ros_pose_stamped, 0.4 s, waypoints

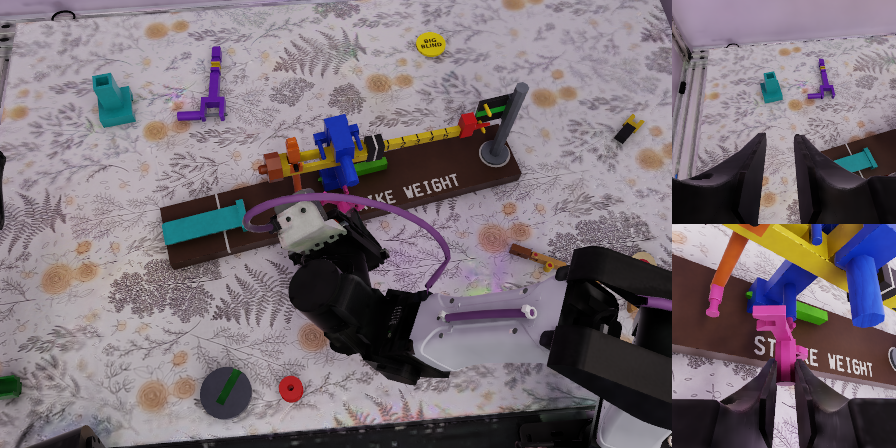R 297 -13 91, 97 8 -23, 19 -83 52, 13. L 263 323 337, 98 -10 -16, -10 -99 0, 20. Camera -47 19 813, 42 -2 -91, -7 -100 -1
right_pose: {position: {x: 0.2967, y: -0.0133, z: 0.0908}, orientation: {x: 0.745, y: 0.247, z: 0.602, w: 0.148}}
right_gripper: {position: 0.0135}
left_pose: {position: {x: 0.2631, y: 0.3232, z: 0.3368}, orientation: {x: 0.761, y: -0.039, z: 0.647, w: 0.033}}
left_gripper: {position: 0.0199}

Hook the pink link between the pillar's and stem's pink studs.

right_pose: {position: {x: 0.3001, y: -0.0059, z: 0.0946}, orientation: {x: 0.740, y: 0.245, z: 0.607, w: 0.155}}
right_gripper: {position: 0.0000}
left_pose: {position: {x: 0.2626, y: 0.3239, z: 0.3379}, orientation: {x: 0.763, y: -0.036, z: 0.644, w: 0.032}}
left_gripper: {position: 0.0206}
